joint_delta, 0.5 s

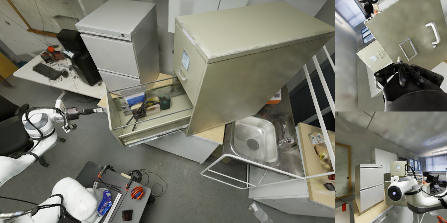R joints -9 -39 48 -141 -56 113 52, 442 109 519, 65 -73 -21, 32 52 -80, 0. Camera 158 -443 1224, 51 21 -83, 38 -92 0

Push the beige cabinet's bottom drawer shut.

R458510474495461554498500
